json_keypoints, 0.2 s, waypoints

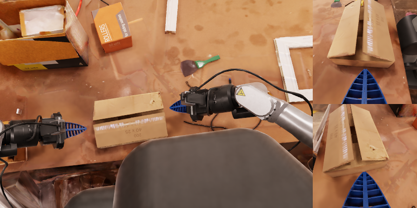R 298 -82 80, 11 77 -63, 99 -13 1, 0. L 265 264 83, 4 -79 -62, -100 -5 0, 0. Camera 124 9 906, 23 -3 -97, -14 -99 0
{"right": {"points": [285.1, -174.5, 155.4, 288.2, -80.4, 80.3, 308.0, -83.1, 80.4]}, "left": {"points": [260.8, 358.5, 157.2, 255.2, 263.6, 83.3, 275.2, 264.6, 83.2]}}

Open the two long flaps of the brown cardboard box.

{"right": {"points": [285.6, -172.6, 154.0, 288.8, -77.4, 80.3, 308.6, -80.2, 80.3]}, "left": {"points": [260.6, 355.9, 153.2, 252.7, 260.9, 79.6, 272.7, 261.4, 79.6]}}
